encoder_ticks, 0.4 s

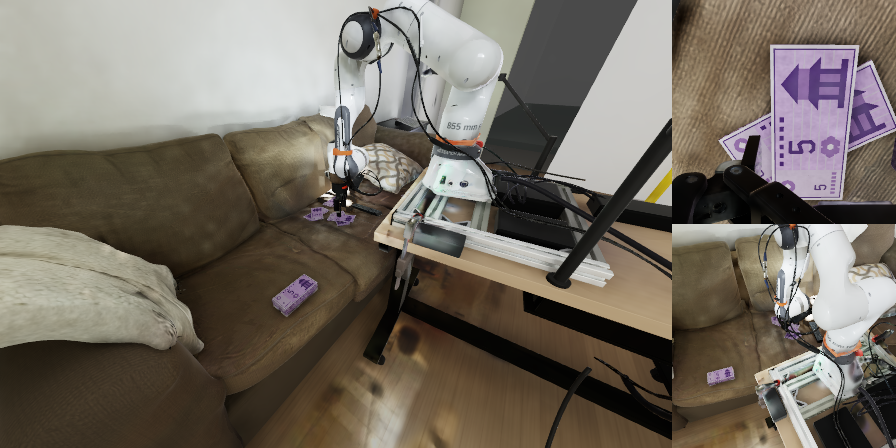R joints 0 62 -3 -125 -4 184 -13, 422 -33 197, -7 -4 -100, -26 96 -2, 87. Camera -76 812 779, 44 -70 -56, -85 -53 0
2043,2756,2014,630,1998,4137,1903,87

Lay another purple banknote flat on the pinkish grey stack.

2050,2829,2005,693,2000,4154,1906,88
